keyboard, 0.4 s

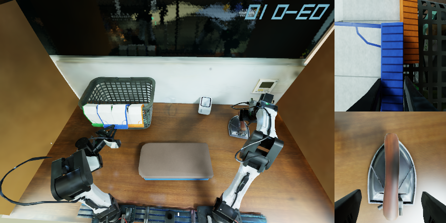R 483 713 541, 10 88 47, 98 0 -21, 76. L -321 683 458, 46 3 89, 1 100 -4, 26. Camera 862, -1 76 65, 100 2 0

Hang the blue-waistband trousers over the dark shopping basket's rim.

R> x1 L> z32
